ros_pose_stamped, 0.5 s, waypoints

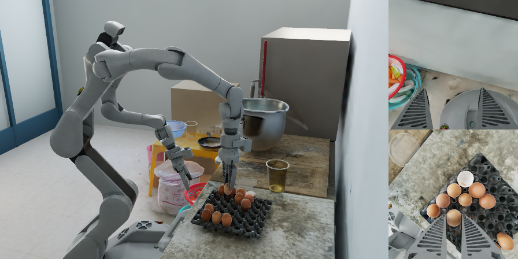R 539 -258 123, -1 0 -100, 46 -89 -1, 32. L 332 204 -129, 41 -4 -91, -1 -100 4, 119. Base. Camera 488 -1720 904, -6 94 -34, 100 7 0
right_pose: {position: {x: 0.5391, y: -0.2577, z: 0.1225}, orientation: {x: -0.971, y: -0.239, z: 0.004, w: 0.002}}
right_gripper: {position: 0.0322}
left_pose: {position: {x: 0.3316, y: 0.2038, z: -0.1292}, orientation: {x: 0.978, y: -0.002, z: 0.210, w: 0.019}}
left_gripper: {position: 0.1189}
base: {forward: 0.0000, left: 0.0000, turn_left: 0.000}

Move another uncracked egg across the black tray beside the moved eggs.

right_pose: {position: {x: 0.5419, y: -0.2608, z: 0.1379}, orientation: {x: -0.971, y: -0.238, z: 0.000, w: 0.004}}
right_gripper: {position: 0.0293}
left_pose: {position: {x: 0.3318, y: 0.2038, z: -0.1290}, orientation: {x: 0.977, y: -0.002, z: 0.210, w: 0.019}}
